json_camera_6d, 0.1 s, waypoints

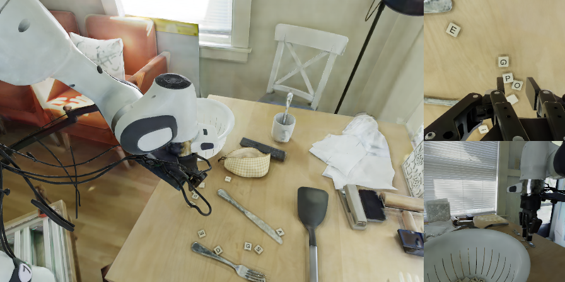R -72 126 695, 1 71 71, -81 -41 42, 30. Camera 688, -2 -72 -70
{"arm": {"position": [-0.072, 0.126, 0.695], "rotation": [-0.593, 0.575, -0.564, -0.805, -0.414, 0.424], "gripper": 0.030}}

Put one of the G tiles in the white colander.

{"arm": {"position": [-0.066, 0.139, 0.709], "rotation": [-0.580, 0.587, -0.565, -0.814, -0.403, 0.417], "gripper": 0.030}}
